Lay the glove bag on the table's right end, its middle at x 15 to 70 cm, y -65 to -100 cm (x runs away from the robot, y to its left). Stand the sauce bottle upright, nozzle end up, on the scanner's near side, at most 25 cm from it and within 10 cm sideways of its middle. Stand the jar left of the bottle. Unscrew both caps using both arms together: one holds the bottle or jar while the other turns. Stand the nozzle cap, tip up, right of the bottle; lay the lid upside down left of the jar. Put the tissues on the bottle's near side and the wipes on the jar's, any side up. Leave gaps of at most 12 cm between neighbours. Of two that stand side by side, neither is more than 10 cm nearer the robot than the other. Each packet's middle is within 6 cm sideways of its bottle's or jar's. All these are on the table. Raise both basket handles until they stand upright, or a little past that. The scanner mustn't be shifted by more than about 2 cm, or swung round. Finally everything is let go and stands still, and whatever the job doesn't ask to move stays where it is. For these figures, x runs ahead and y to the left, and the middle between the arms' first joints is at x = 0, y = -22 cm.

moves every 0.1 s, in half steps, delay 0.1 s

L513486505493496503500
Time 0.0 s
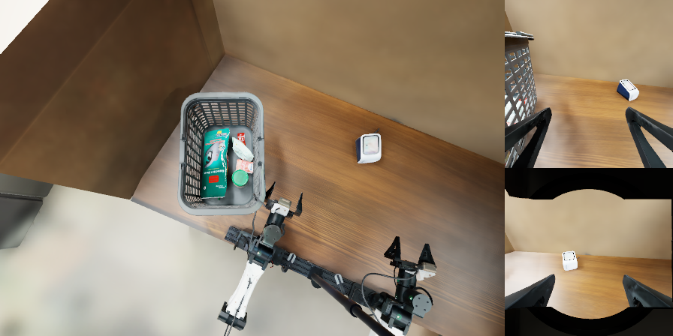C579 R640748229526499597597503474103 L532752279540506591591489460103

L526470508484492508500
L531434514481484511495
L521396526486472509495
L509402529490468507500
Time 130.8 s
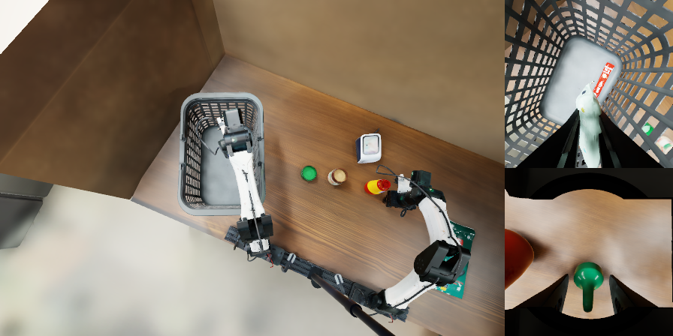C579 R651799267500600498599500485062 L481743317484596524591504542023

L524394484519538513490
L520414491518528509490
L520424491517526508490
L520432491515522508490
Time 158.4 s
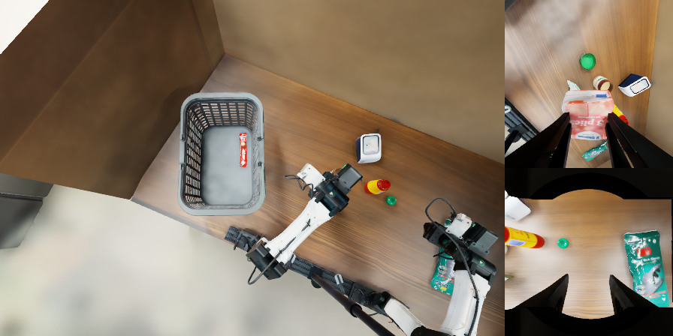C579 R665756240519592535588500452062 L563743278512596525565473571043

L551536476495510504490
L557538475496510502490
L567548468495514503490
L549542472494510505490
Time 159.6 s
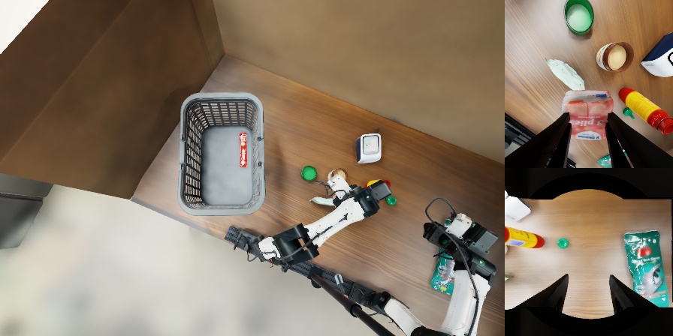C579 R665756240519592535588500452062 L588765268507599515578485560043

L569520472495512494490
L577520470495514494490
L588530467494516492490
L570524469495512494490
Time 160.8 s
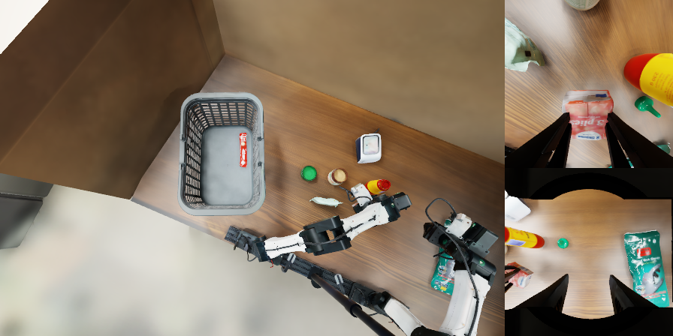C579 R665756240519592535588500452062 L612787260507599507586490550043

L537524476496510495490
L533514480497510493490
L528512485498508492490
L524514484497508495490
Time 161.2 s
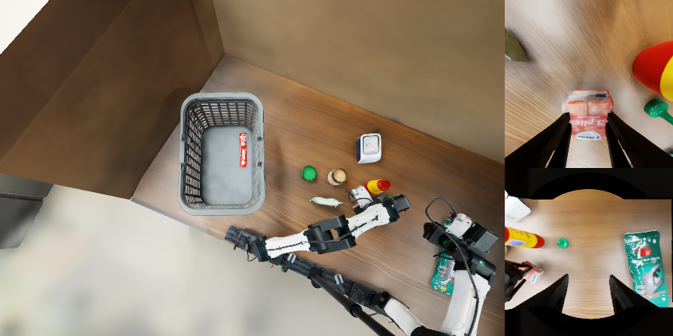C579 R665756240519592535588500452062 L615792259509599507587489548043

L512520483497508499490
L508524481496508500490
L508524481496508500490
L503526479496508502490
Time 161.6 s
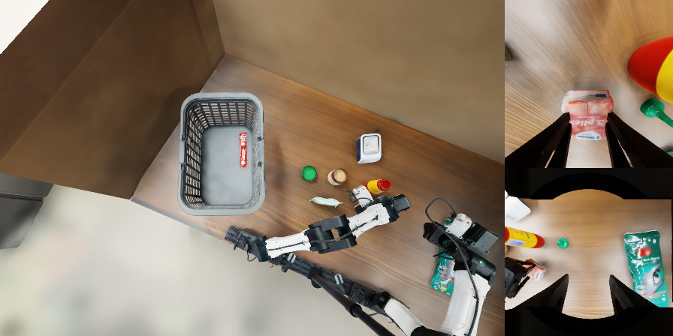C579 R665756240519592535588500452062 L616794259511599507587487548042

L503526479496508502490
L501520479496508502490
L501514479496508502490
L503512479496508502490
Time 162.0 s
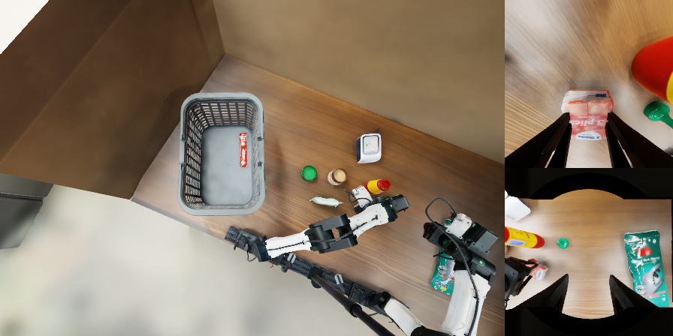C579 R665756240519592535588500452062 L616796259510599507587488548042

L504510480496508502490
L504510480496508502490
L503508483496506500490
L503504488
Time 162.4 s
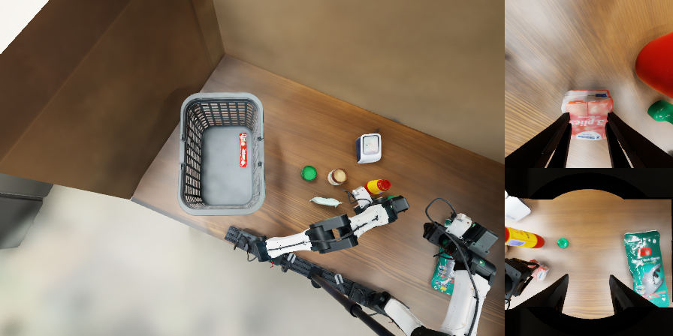C579 R665756240519592535588500452062 L617797257510599506588489546042

L502502495
hold
hold
hold
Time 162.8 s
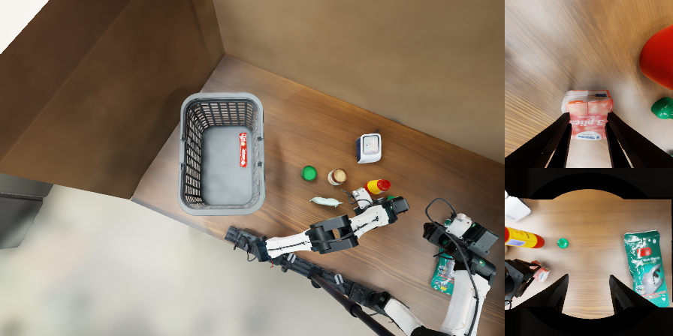C579 R665756240519592535588500452062 L617797257510599504588489546042

L500500500500500500531
L500500500500500500531
L500500500500500500524
hold
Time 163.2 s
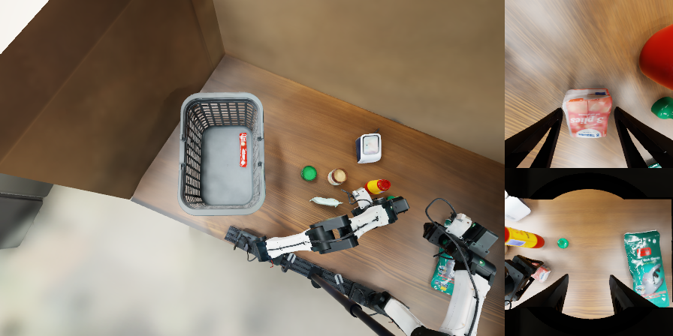C579 R665756240519592535588500452062 L617797257510599504588489546072

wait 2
L500482500
L500464500
L503438501
L512412506
L521402508504500489500
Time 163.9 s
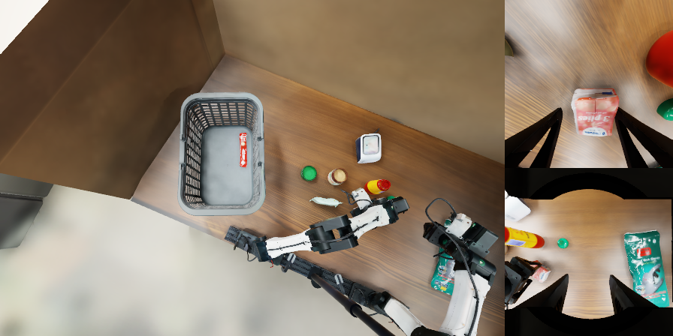C579 R665756240519592535588500452062 L614794256506600503589494546072

L523404507506500488500
L498404519509498491500
L477402531514496493500
L446390554520494500493
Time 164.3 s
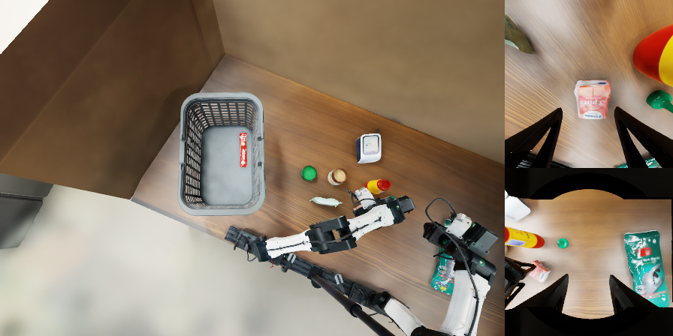C579 R665756240519592535588500452062 L614787256504600503589495545072

L424382573526492503493
L419394585527492505492
L421410586525492506495
L425424575521494508500
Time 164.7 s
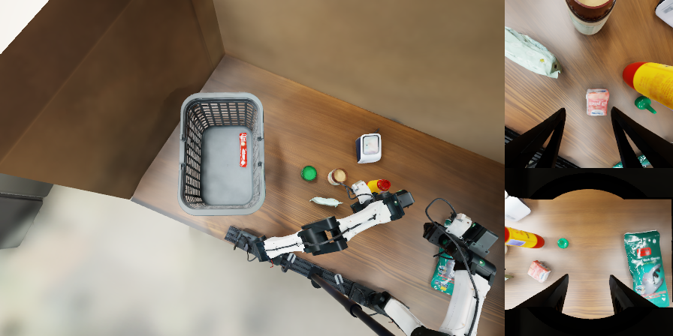C579 R665756240519592535588500452062 L603774265500599512588494548061

L445440552518496505500
L445438552518496505495
L438432556519494507495
L429426569519492508500
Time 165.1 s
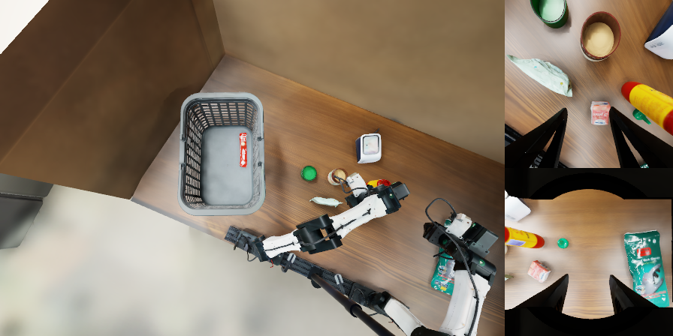C579 R665756240519592535588500452062 L595770271494598516587498549056

L446432559519494502500
L451426561520494500495
L445418561522496500495
L434412571523494502500
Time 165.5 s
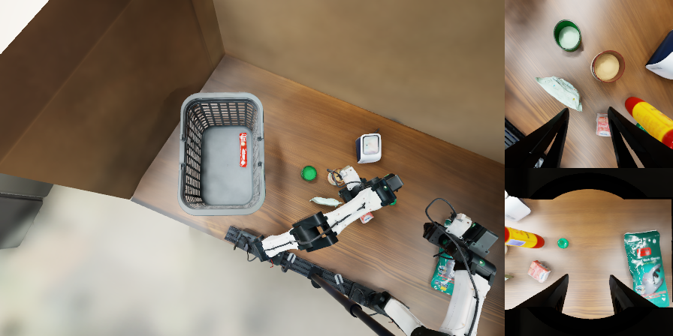C579 R665756240519592535588500452062 L587766278487597520586501551052

L451418561523494498500
L451418561524496500495
L445418561523496502495
L434412571524494504500
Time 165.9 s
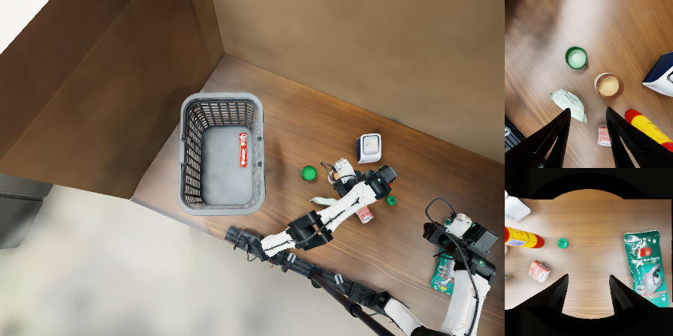C579 R665756240519592535588500452062 L580761285482595525585502552047

L446418559522494500500
L447416556524496500495
L441414557523496502495
L430408566524494504500
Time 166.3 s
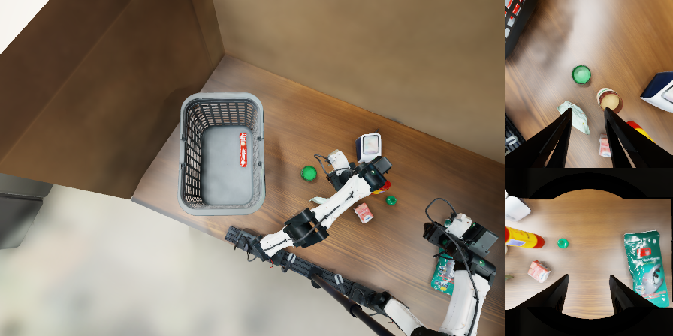C579 R665756240519592535588500452062 L573756293478593529584503554043

L442418554523494502500
L441418552523496502495
L437416554524496504495
L426406564527494505500
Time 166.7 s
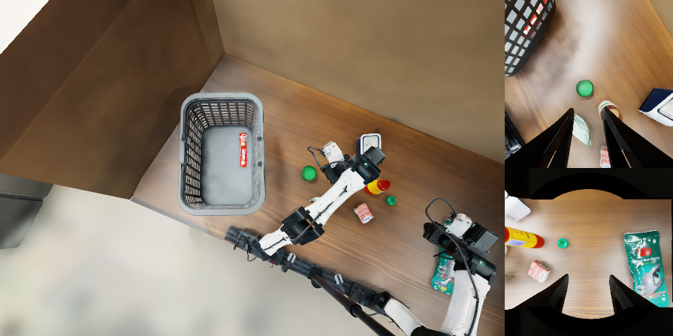C579 R665756240519592535588500452062 L566751300474591533583503556038

L437416550524494504500
L435416546523496507495
L432414548523496507495
L422408559526494508500
